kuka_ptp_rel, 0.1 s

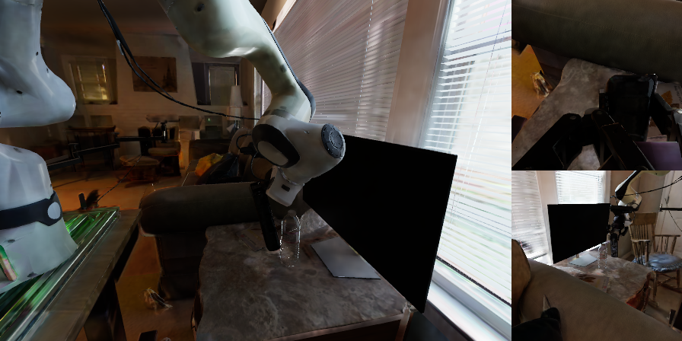R joints -38 39 34 -113 34 121 42, 537 120 262, -18 79 -58, 96 26 5, 45. Camera 359 -484 509, 25 93 -27, 97 -26 1

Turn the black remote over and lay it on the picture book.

PTP_REL {A1 -1.62, A2 0.63, A3 1.49, A4 -1.57, A5 4.30, A6 1.68, A7 -1.96}
GRIP(5.2)
